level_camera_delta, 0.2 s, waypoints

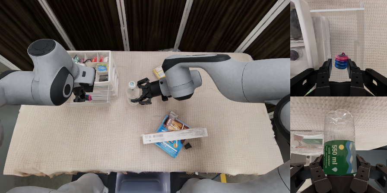R -62 743 305, -91 42 -7, 8 0 -100, 58. L -271 656 272, 0 100 1, -2 1 -100, 31. Camera 841, 0 93 37, 100 0 0

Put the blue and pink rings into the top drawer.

R501501497500500499461 L502464499500500500499
